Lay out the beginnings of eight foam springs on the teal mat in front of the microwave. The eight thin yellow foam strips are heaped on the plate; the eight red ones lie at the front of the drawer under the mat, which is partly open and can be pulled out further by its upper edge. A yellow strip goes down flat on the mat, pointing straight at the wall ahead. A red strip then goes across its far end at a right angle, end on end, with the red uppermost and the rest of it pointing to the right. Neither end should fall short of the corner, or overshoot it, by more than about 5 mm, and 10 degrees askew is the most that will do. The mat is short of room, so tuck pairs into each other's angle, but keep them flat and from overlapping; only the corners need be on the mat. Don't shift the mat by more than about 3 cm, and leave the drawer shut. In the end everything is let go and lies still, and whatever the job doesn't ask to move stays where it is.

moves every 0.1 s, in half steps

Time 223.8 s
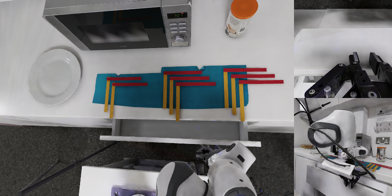C573 R522696250498595531400497504026e473557163

R531498629531502492500
R531494608527502491500
R527490591525502495500
R525488561518502495500
R524488540514502497500
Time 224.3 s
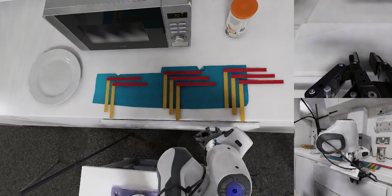C573 R523697264500591542400499504026e484560169

R523488527509502497500
R523488520508502495500
R523486520508502495500
R523486520508502495500
R521486519506502494500
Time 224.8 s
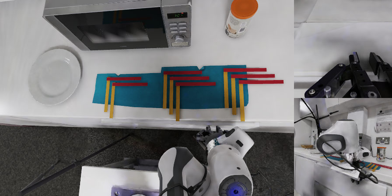C573 R524696265501590543400499504026e485561169

R517488518505500496500
R510490514
R506494509
hold
hold
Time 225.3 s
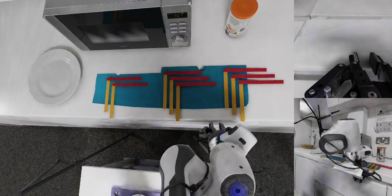C573 R526695268502589545400501504026e486561169

R496504495
R496504495
R496504495
R496504495
R496504495
R496504495
R496504495
R496504495
R496504495
R496504495
R496504495
R496502495
R499502494
R500502496
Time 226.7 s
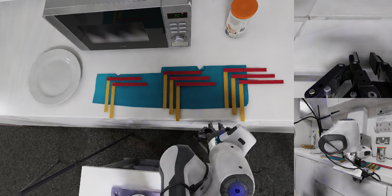C573 R526695268502589545400500504026e486561169

R502500501
R502500508
R501500513
R503500518
R506498523
R510496525
R510492533
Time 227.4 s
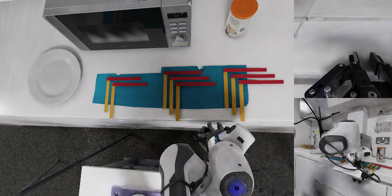C573 R525696268501589545400499504026e487561171

R509490537
R509488537
R509488537
R509486541
R508484546
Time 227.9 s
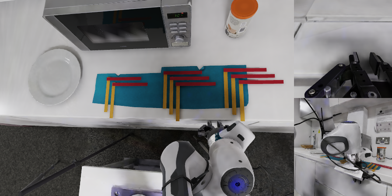C573 R525698269500590544400499504026e488562172

R500500500500500500500
R500500500
hold
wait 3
R501496487500500500505
R500494471500500500505
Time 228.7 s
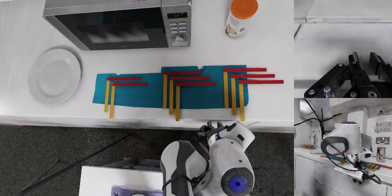C573 R525698269500590544400499504029e487562171

R499472435500500500519
R494454406500500500515
R492430397500498500524
R492416402500498500515e382502350
R489422424500498500515e398510370
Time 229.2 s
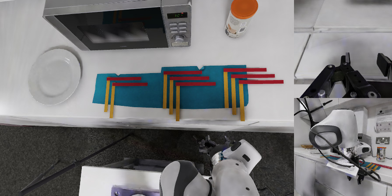C573 R526691256501590543400499504052e477560158

R489434447503500499509
R486458474
R482480491
R481496500
R483502501495500504500
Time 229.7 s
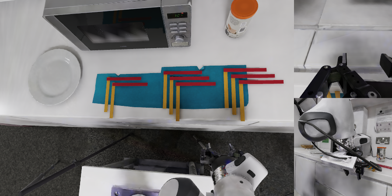C573 R526682250502589546400500503061e467562144

R485504497493500503500
R488504497493502503500
R492504497495502504500
R495504497
R499502494
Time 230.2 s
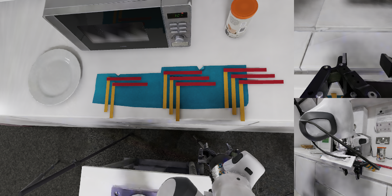C573 R524683250500590544400499503061e467562144

R502500497
hold
hold
hold
hold
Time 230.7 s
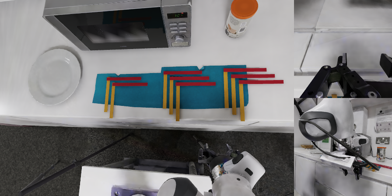C573 R524683249500590544400498504061e467562144

hold
hold
hold
hold
hold
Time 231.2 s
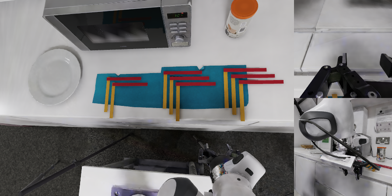C573 R524683249500590544400498504061e467562144

hold
hold
hold
hold
hold
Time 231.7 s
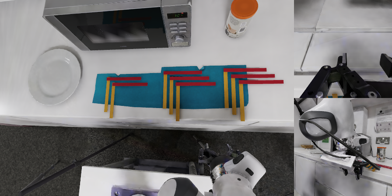C573 R524683249500590544400498504061e467562144

done
